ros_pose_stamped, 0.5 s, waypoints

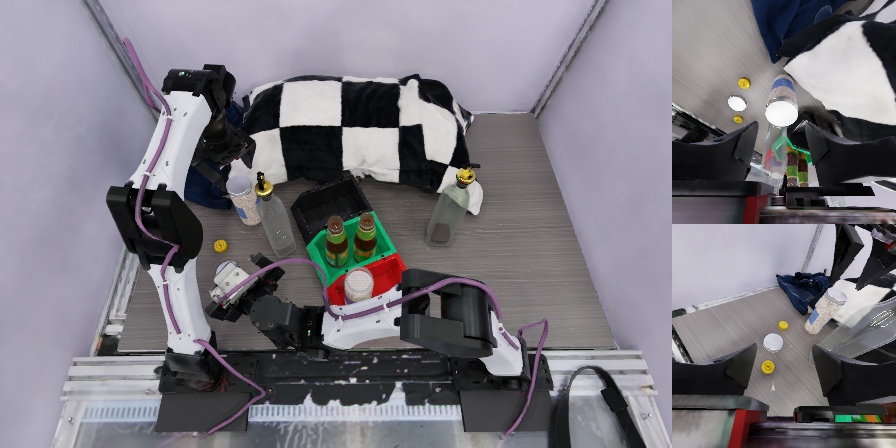R 178 236 136, 72 69 -10, 69 -68 24, 86. L 400 261 182, 12 18 -98, 80 -60 -1, 77. Camera -114 15 854, 49 2 -87, -1 -100 -3
right_pose: {position: {x: 0.1777, y: 0.2356, z: 0.1356}, orientation: {x: -0.650, y: -0.358, z: -0.647, w: 0.175}}
right_gripper: {position: 0.0860}
left_pose: {position: {x: 0.4001, y: 0.2609, z: 0.1817}, orientation: {x: -0.888, y: -0.446, z: -0.095, w: 0.054}}
left_gripper: {position: 0.0770}

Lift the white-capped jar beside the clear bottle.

right_pose: {position: {x: 0.1778, y: 0.2355, z: 0.1353}, orientation: {x: -0.651, y: -0.362, z: -0.644, w: 0.172}}
right_gripper: {position: 0.0863}
left_pose: {position: {x: 0.3959, y: 0.2548, z: 0.1393}, orientation: {x: -0.895, y: -0.445, z: -0.018, w: 0.009}}
left_gripper: {position: 0.0775}
